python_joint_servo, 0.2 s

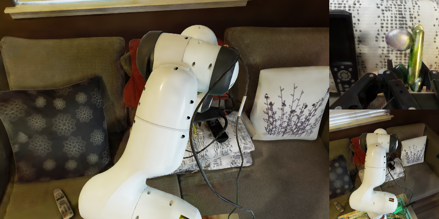R joints -26 44 1 -115 -1 160 -32, 529 -234 256, -1 1 -100, -14 99 1, 39. Camera -208 -32 1260, 64 -6 -77, -9 -100 0
arm.servo_j([-0.451, 0.773, 0.024, -2.012, -0.011, 2.788, -0.560])
arm.gripper.move(0.039)

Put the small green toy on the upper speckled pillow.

arm.servo_j([-0.402, 0.865, 0.025, -1.926, -0.012, 2.797, -0.525])
arm.gripper.move(0.000)
